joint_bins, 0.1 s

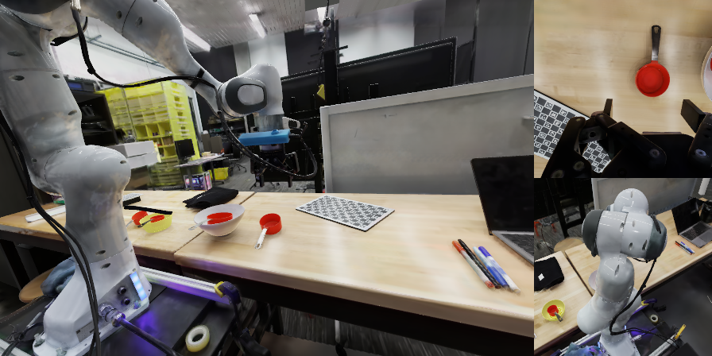R joints -4 -10 -41 -139 -7 131 -41, 333 -329 153, 1 2 -100, -1 100 2, 88. Camera -273 -560 337, 90 38 -23, 36 -92 -13

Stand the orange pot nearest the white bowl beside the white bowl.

done
